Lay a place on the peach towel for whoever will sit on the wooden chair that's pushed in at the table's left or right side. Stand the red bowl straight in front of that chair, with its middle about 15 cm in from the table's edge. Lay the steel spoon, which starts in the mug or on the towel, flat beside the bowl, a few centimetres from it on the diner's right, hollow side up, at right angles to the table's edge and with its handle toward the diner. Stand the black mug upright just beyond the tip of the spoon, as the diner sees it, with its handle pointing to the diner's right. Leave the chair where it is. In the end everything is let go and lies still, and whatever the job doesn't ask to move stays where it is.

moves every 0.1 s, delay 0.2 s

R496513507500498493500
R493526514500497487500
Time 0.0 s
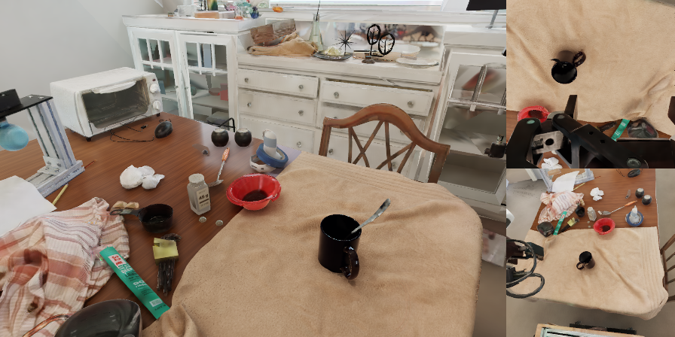C531 R571524333480598506464499407088e696479294

R488544524499494477491
R483557532498492470491
R479563538497490465487
R475563541496490462494
R474562543495490461490
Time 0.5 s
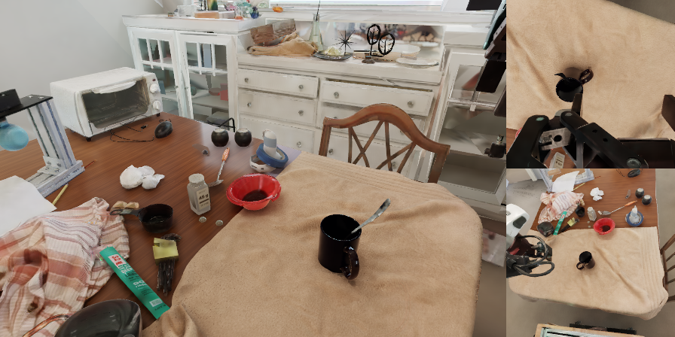C531 R569537337498600505468504405078e685472299

R472561542494490461495
R471560542493491462490
R471560541492491463494
R470559541491492463490
R470560541490492463495
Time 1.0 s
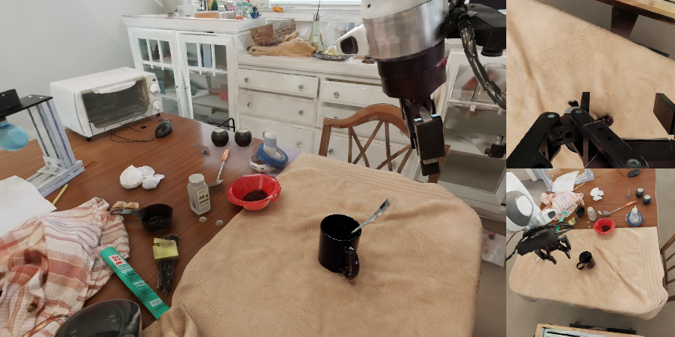C531 R563562350541591502483510402064e645464316

R470556540490493465490
R470554538490494468495
R474542532492496474494
R477531527494497480500
R482514519496499487500
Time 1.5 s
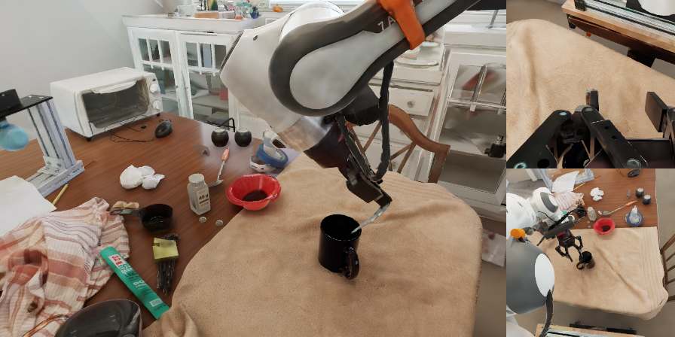C531 R557585362575566499495504400051e606480334

R486501513498499493500
R489492509499499496500
R493489508
R495490506
R496492506
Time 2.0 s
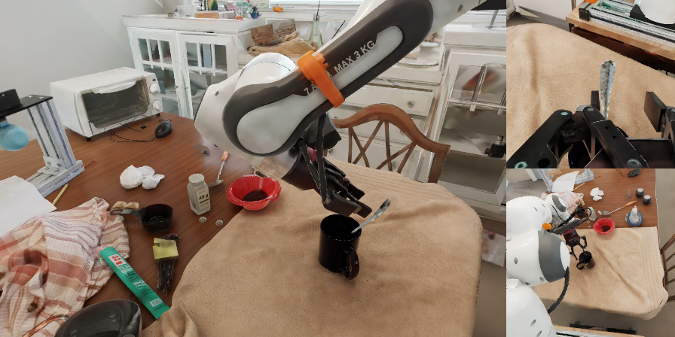C531 R553593367583556497496500400049e593495340

R497496504
R498499503
R500501502
hold
hold
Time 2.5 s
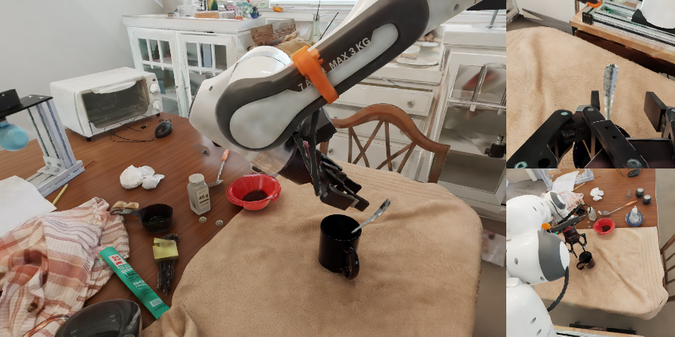C531 R552590368584555498497500400049e592496340

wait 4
R508505500500501501500
R515511500499502501500
R525519500499503502500
R533526499499503502500
R534524498499503503500
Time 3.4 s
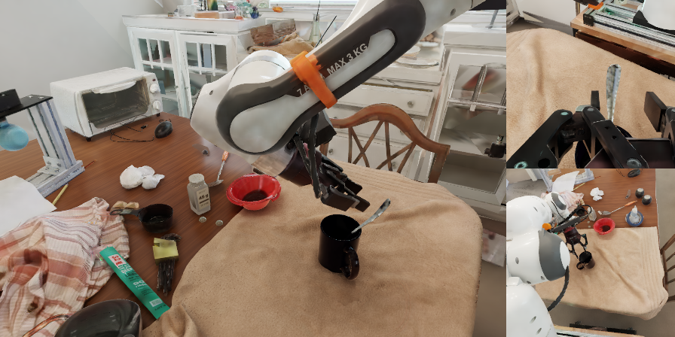C531 R553592369584554498497500400049e591496340

R533519495500503503500
R526511494500502504500
R520506493501502504500
R513503493501502504500
R509501494501502504500
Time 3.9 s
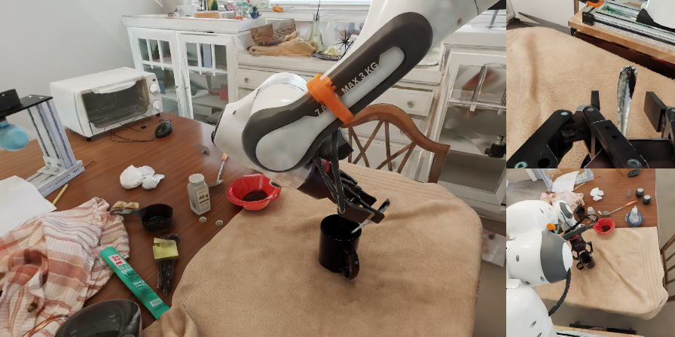C531 R562600370585553496496499400049e593494341

R507501495501502504460
R506501495501502503460
R506502495501502503460
R506502496501502503464
R505501496501502503473
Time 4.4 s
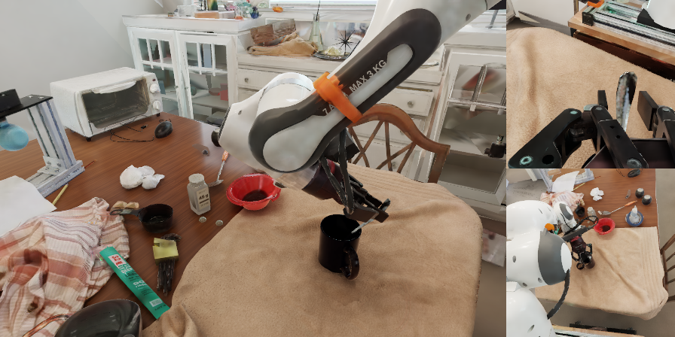C531 R563600369585553496496499400032e595493341

R504500496501503502482
R503500495501502501484
R502500495500502500485
R501501496500501500485
R500502497
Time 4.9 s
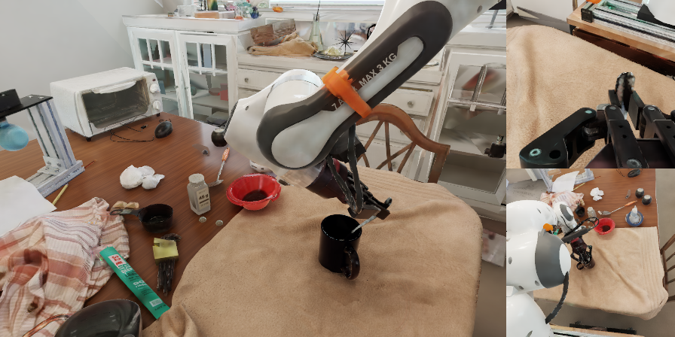C531 R565600369583556496495500400016e597490341

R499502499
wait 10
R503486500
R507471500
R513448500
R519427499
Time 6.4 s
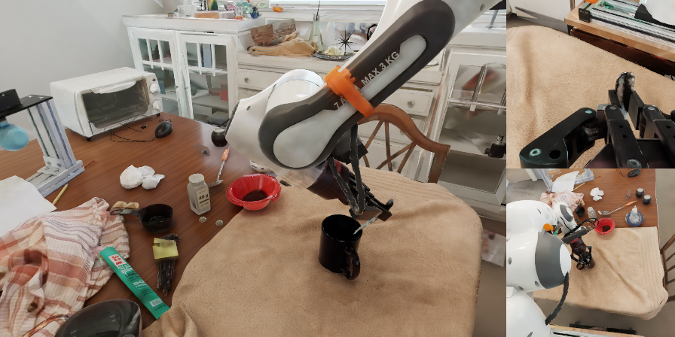C531 R565600368583556495494500400016e598489340

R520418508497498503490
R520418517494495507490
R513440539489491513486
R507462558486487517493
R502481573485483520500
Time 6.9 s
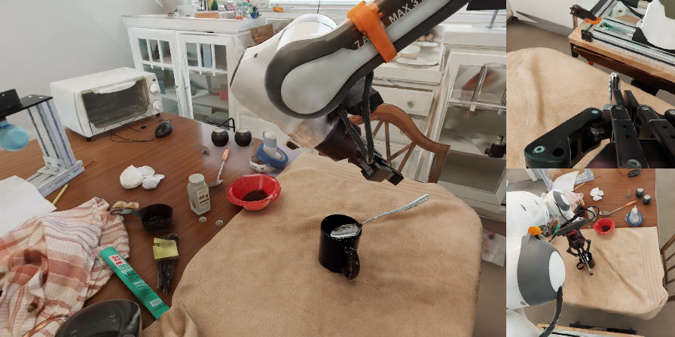C531 R568579371581558495495498400004e606481338

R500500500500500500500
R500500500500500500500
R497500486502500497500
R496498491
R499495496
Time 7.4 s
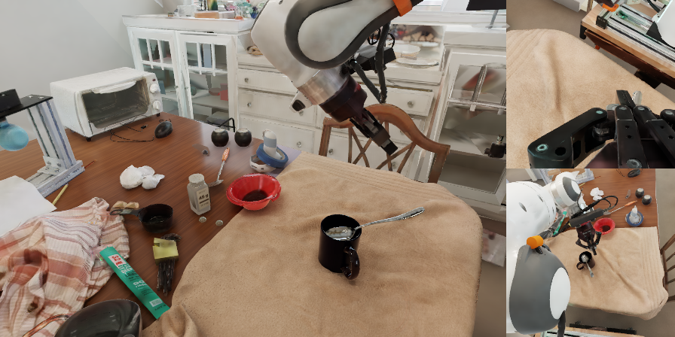C531 R568574383572569492501488401000e614477339

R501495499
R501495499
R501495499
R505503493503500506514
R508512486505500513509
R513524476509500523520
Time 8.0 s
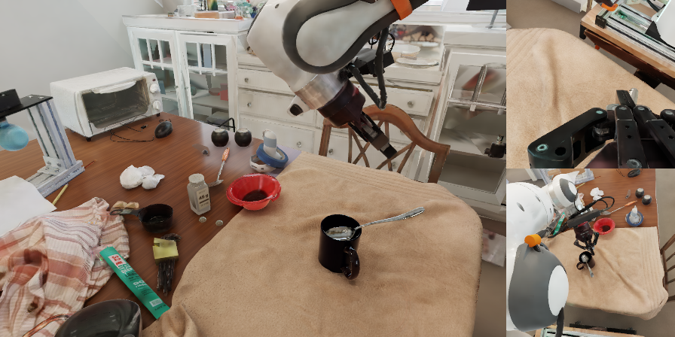C531 R568574381573568493501489401002e614476338

R520530468511500531512
R526530464512501533523
R530528463512501533514
R529522469510501528516
R526517476508500522510
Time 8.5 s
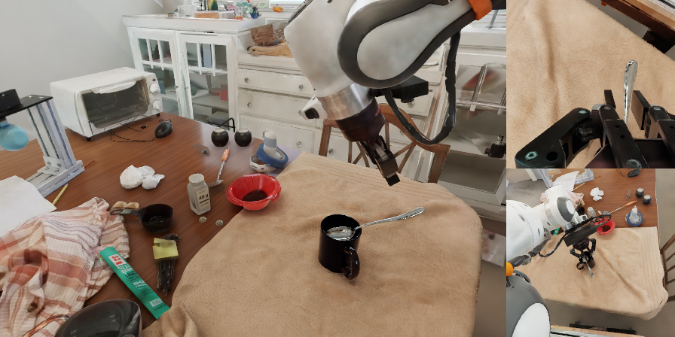C531 R568585374551586500502499400027e627468330

R519509485505500515500
R512503492503500509500
R507500497502500506500
R503499500501500504500
R502499501500499503500
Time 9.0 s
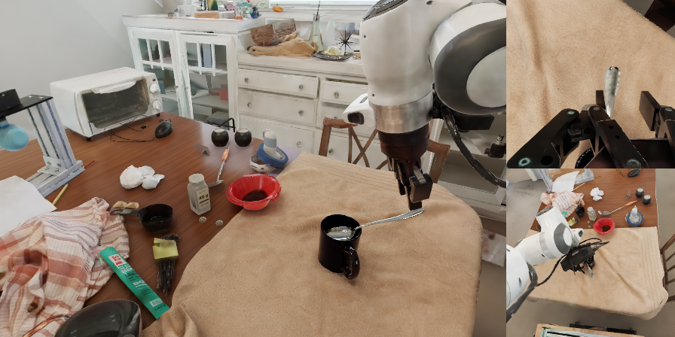C531 R574591366532594507500507400041e644463319

R502499501
R502499501
R502499501
hold
hold
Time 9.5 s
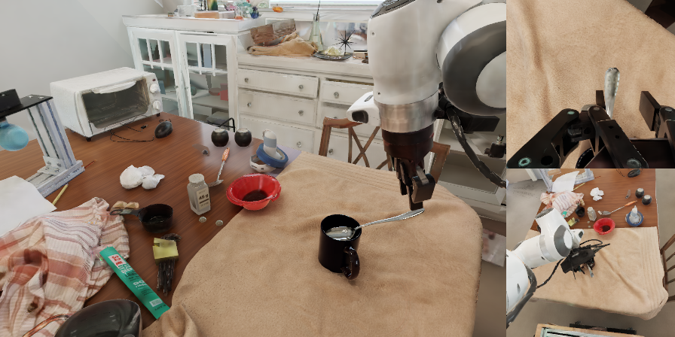C531 R574591366530595507499508400041e645463318

hold
hold
hold
hold
hold
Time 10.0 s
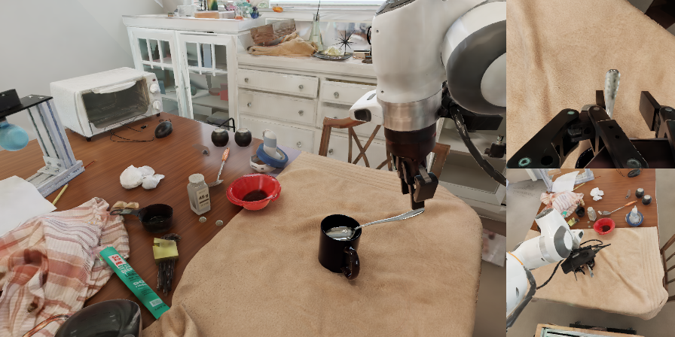C531 R575590367529595507501507400041e646463317

hold
R501508501
R502516503
R505526504
R507534506499500500500
R508534506
R508531506
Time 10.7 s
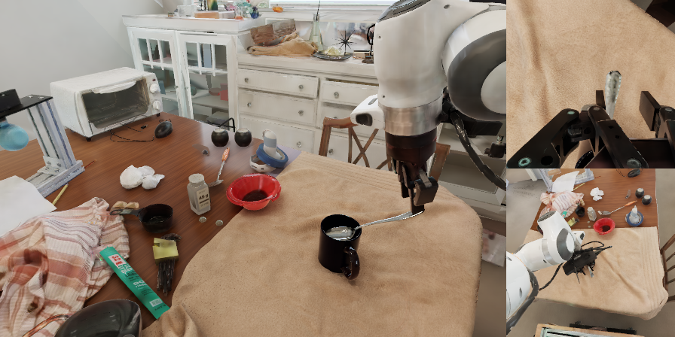C531 R576594367528596506500507400041e646463318

R505523506
R503516506
R502510506502499498500
R501506506502499498500
R501504506503499499460
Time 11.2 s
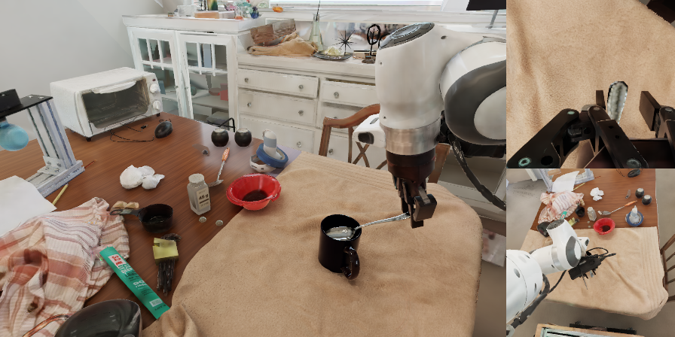C531 R578602367527596504499504400041e642464321

R501504506503499499460
R501504505503499498464
R502503505502499498473
R501503504502500498482
R500503503501501499484
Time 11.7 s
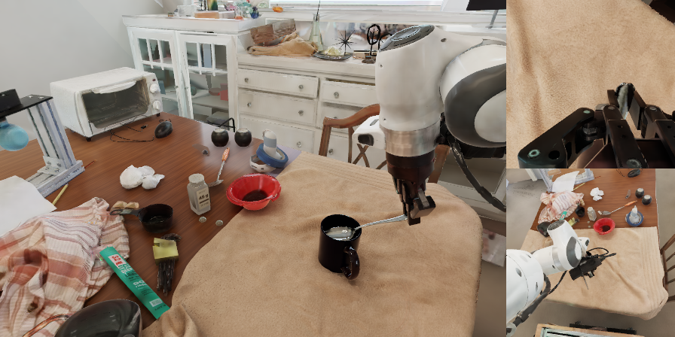C531 R578603368527596505501505400018e641464321

R500503502501501499484
R500502501501501499484
R499502501
R498501500
R498501500
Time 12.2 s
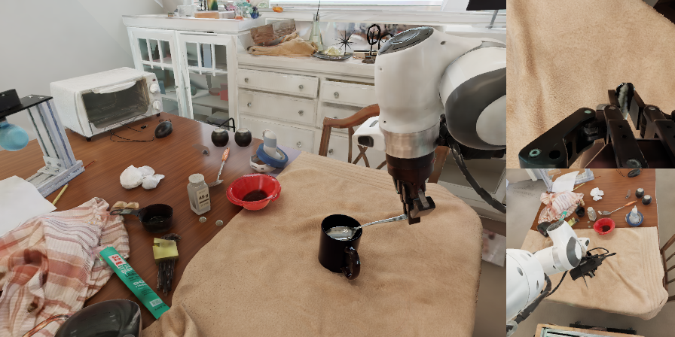C531 R579603368528596507501507400017e641464322

R498501500
R498500500
R498500500
R498500500
R498500500
R498500500
R498500500
R498500500
R498500500
R500489500
R502478500
R505461502
R508446503499498500490
R503450523496492503490
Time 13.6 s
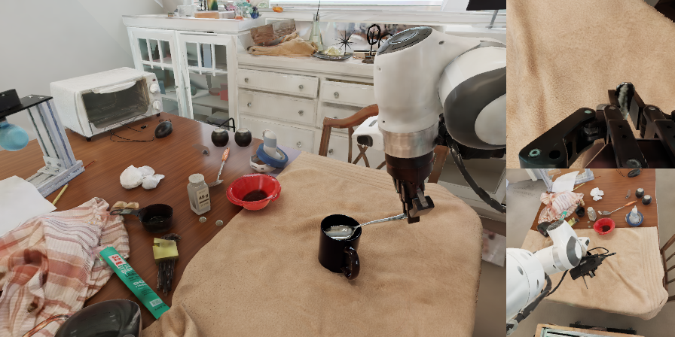C531 R578603369529595507500507400017e641464322

R496461541493486505490
R490481558491481506490
R486497567489479506490
R480508572489477506490
R474515574489476506490
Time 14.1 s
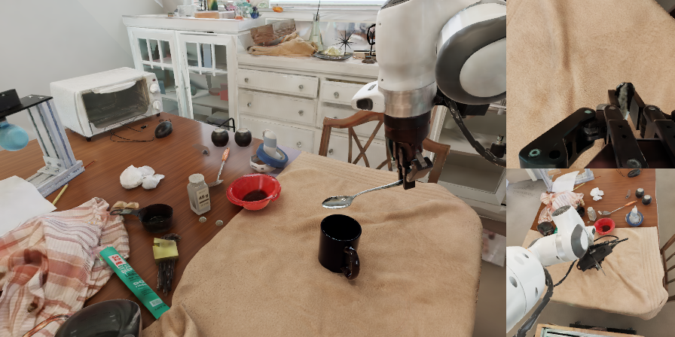C531 R578591383525597508511505401017e645463322

R470517575490476506490
R468516575490475507490
R466515576491475508490
R466513577491475509490
R466512578492475509490
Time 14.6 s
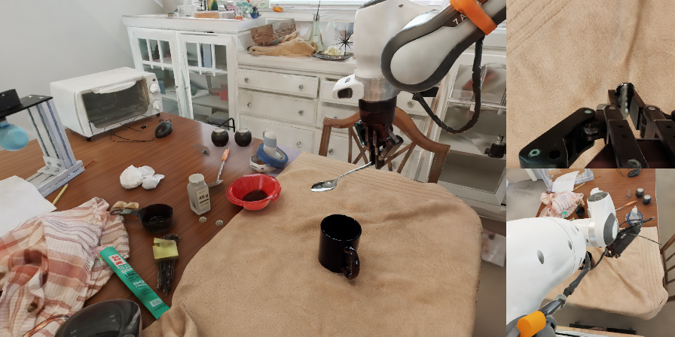C531 R573596411518598504537497407017e632469337

R465511579493475509490
R464511579493475510490
R462511579493475510490
R462512577493475510490
R461512576493475510490
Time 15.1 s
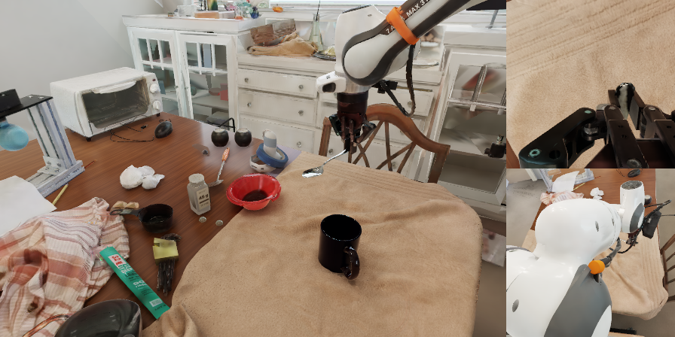C531 R566603441510599502562496422017e621481355

R463522566493478510490
R464532556494480510490
R469544536495486508490
R473552520495490507490
R476545508496494506490
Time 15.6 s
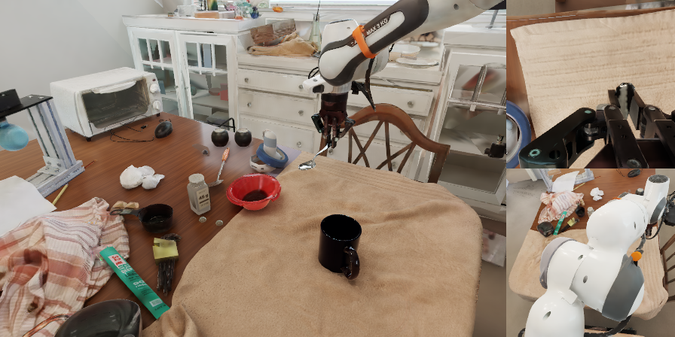C531 R560614466504600500579497439017e616500372

R477534505497495506490
R479517504498496507490
R480504504499496507490
R481499503499497507490
R483498501499497507490
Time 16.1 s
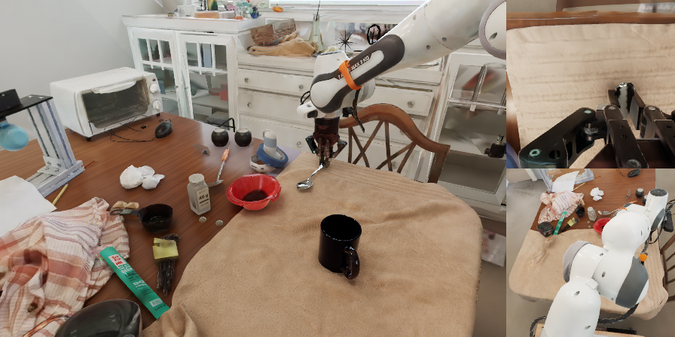C531 R558632469504600497582495443017e612515379

R483498501499497507490
R483498500499497507490
R483498500498498506490
R483498500498498506490
R484498500498498506490
R484498499498498506490
R484498499498498506490
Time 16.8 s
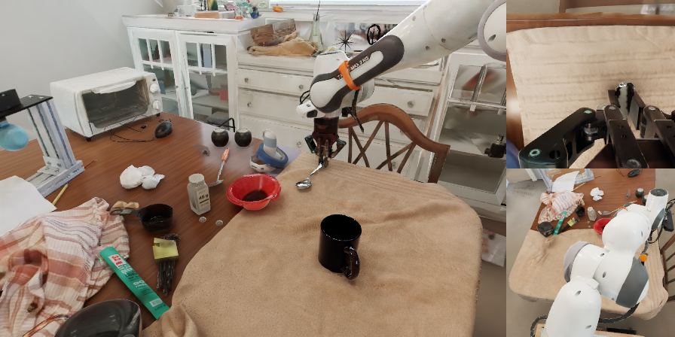C531 R558632470503600497582496443017e612516379

R484498499498498506490
R488498498498498506490
R493498498498498506490
R492498498498498506521
R492498498498497506521
R492498497498497506521
R490498496498497506512
R488497496498497506500
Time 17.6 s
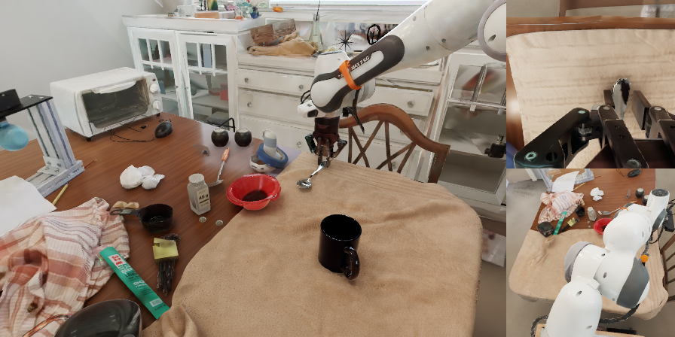C531 R558632471503600497582496443030e613516380

R487497495498497506500
R488497495499497505500
R491497496499498503500
R495497497
R498497498
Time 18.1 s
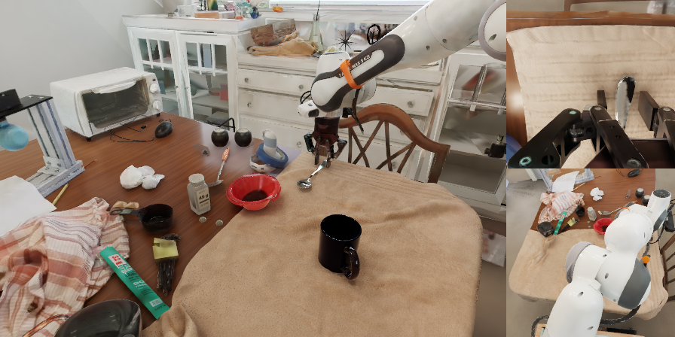C531 R557633470499600496583499445038e613516380

R500497499
R502497500
R502497500
R502497500
R502497500
R502497500
R502497500
R502497500
R502497500
R501497500
R501497499
R501498499
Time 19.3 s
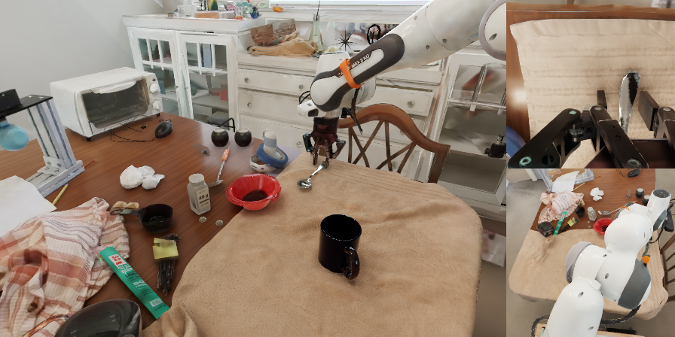C531 R556632470498600496584500445038e613516380

R501499498
R501500498
hold
hold
R500485500
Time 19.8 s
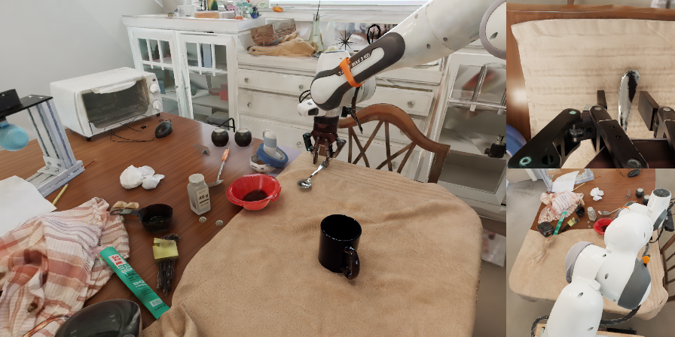C531 R556632470498600496584499445038e614515380

R500469500
R498447498501501500500
R497431496501503500500
R484434480503511498500
R471444465506519497500
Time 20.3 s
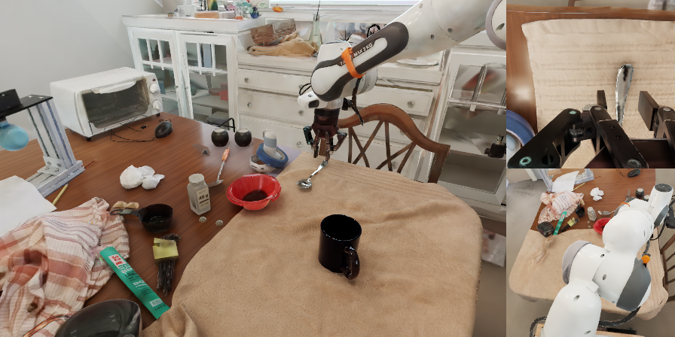C531 R555623470498600496584500445038e614511378

R458468449508527496500
R454487441511531494500
R454499442513534494500
R455504445515535495500
R455503449516536497506
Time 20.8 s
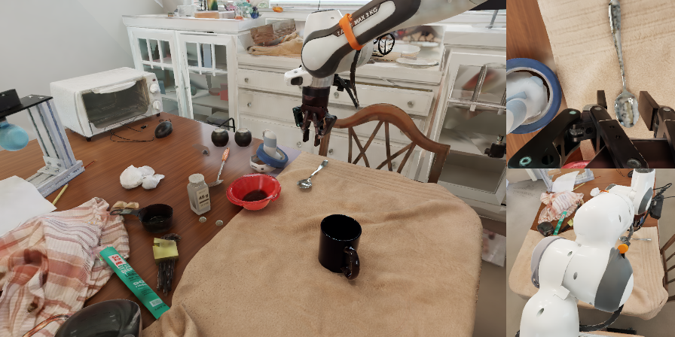C531 R541606455500600501567501426038e611498367

R455500452517536499506
R454498453518535501505
R453497453518535502500
R452497453519534503500
R450497454519534504500
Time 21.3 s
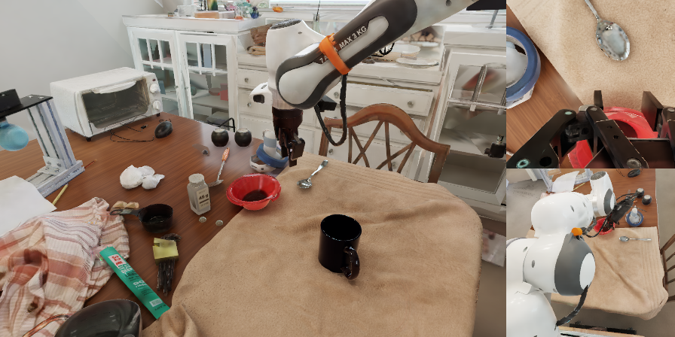C531 R523607432508599515530512405044e600494351

R448498455520534505500
R446500456520534505500
R449505461519531505500
R449509467519529505500
R461517484515520504505
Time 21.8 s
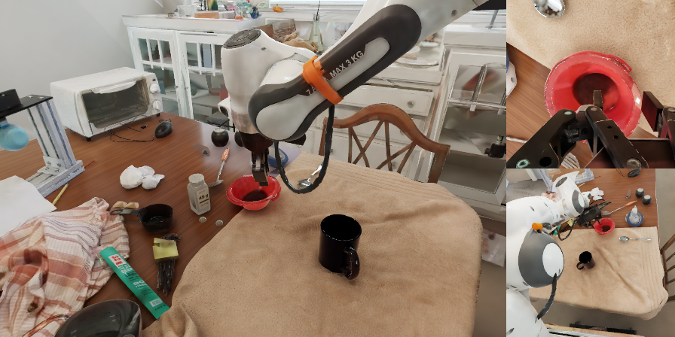C531 R505606409512595528489529405045e592494337

R473523499512512502505
R483520511509507501500
R489512516507504500500
R488505515506502501500
R487501512506501501500
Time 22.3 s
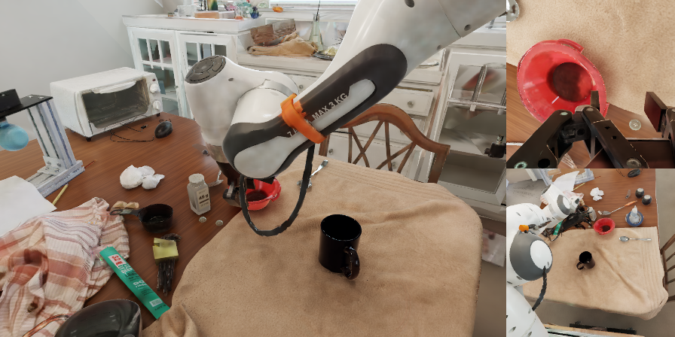C531 R497611399516592534469538413050e585500330

R487500510505501501500
R488501509505501501500
R490502507504500500500
R493503505503500500500
R496502503
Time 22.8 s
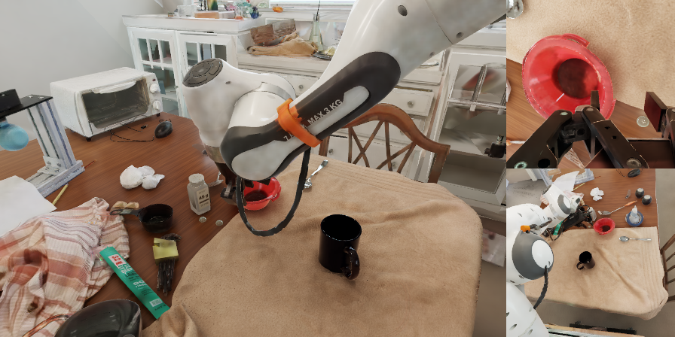C531 R495611401516592537468540414050e584502330

R498500501
hold
R501497499
R502498499
R503499498
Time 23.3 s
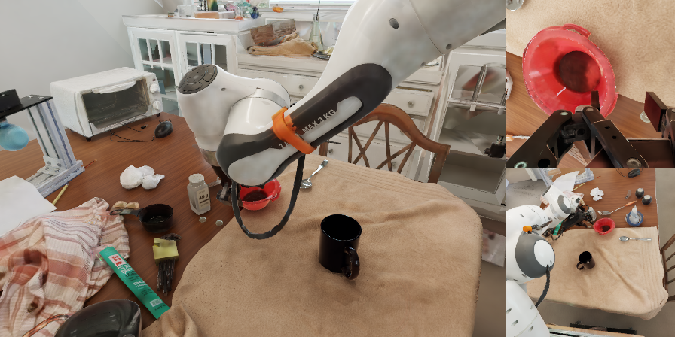C531 R493612403515591539467542415050e582505330

R503499498
R502499498
R502499498
R502499499
R502499499
R502499499
R502499499
R502499499
R502499499
R502499499
R502499499
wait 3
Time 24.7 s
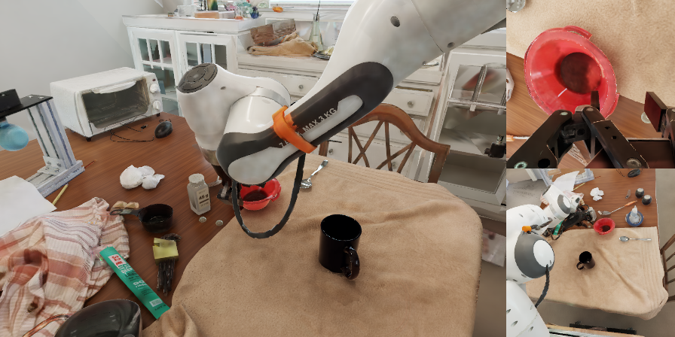C531 R494612403516591539467542415050e583504330

hold
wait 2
R493504506500508500500
R487507512500517501500
R488523519500518501500
R489540526500515501500
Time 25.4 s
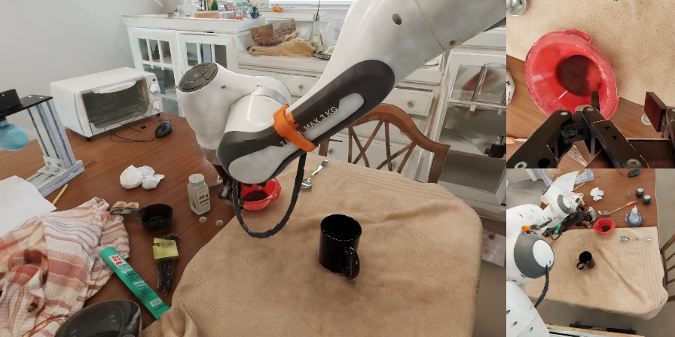C531 R495611402518591538465542416050e582505330

R493550526500509501500
R496551523500506501500
R494539516500504502500
R490528511500503503500
R488517507500502503500
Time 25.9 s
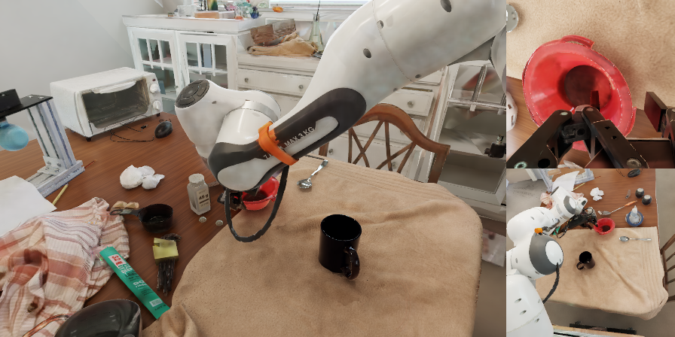C531 R496622409524590536455544422050e579514334

R487511505499502503500
R487509505499502504460
R489509504499502503460
R490509504499502503460
R491510504499502503464
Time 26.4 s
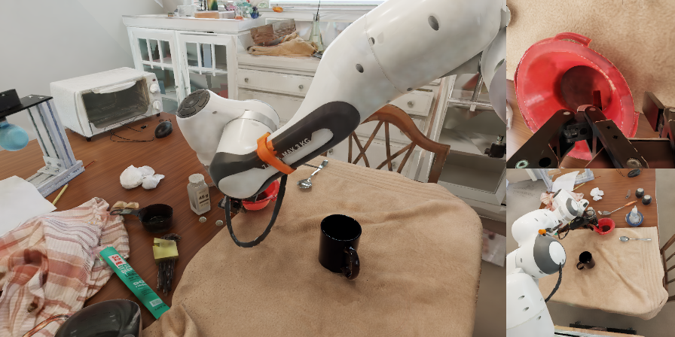C531 R496625410524590537455544422042e578518335

R491509504499502503473
R492506503500501502482
R495506500499501501483
R497507498499501501484
R497507497499501501484
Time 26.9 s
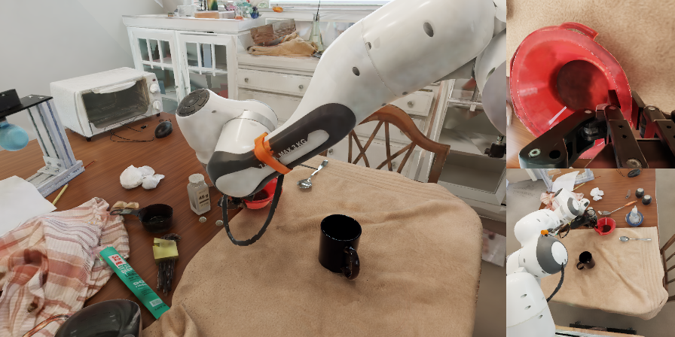C531 R494625412523590536453543423017e578519336

R498507497
R498507497
R498507497
R498507497
R498507497
R498507497
R498507497
R498507497
R498507497
R498507497
R498507497
R498507496
R498496496
R498486496
R504470498
R511456499498503500490
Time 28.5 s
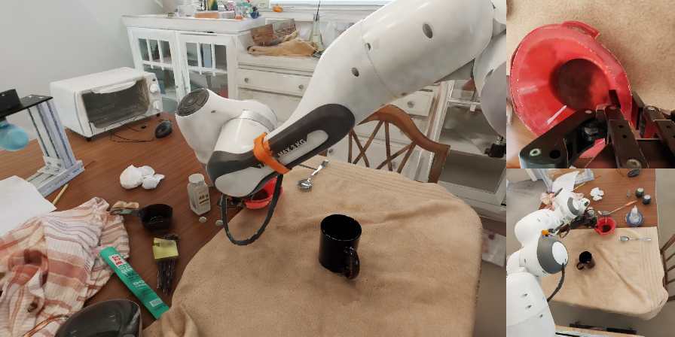C531 R494625412522590537453543423016e578519336

R533455504498507500490
R553460509497511500490
R571472511497514500490
R581481511497516500490
R583487509497517500490
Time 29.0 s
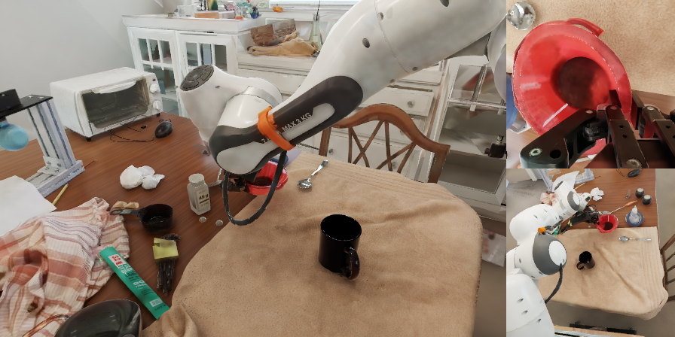C531 R499615417524590536447543426015e581513337

R582490506497517501490
R581490505498516502490
R580490505498516502490
R580489505498516502490
R579489504499516502490
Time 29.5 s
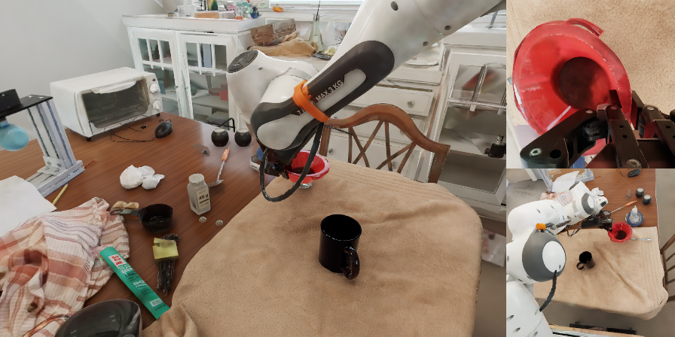C531 R526612426532590529434543439015e588500339

R575494503499516502490
R571500502499515502490
R551516497499510502490
R533529493499506502490
R517533489499503502490
